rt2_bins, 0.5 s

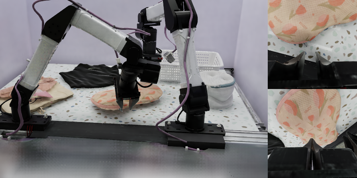R 297 -95 107, -15 2 -99, -92 -36 13, 0. L 94 -57 55, 55 18 -81, 29 -96 -2, 28. Camera -948 -181 547, 92 8 -37, 9 -100 1

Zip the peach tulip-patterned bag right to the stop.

0 128 128 109 129 128 122 255 135 139 118 128 128 120 173
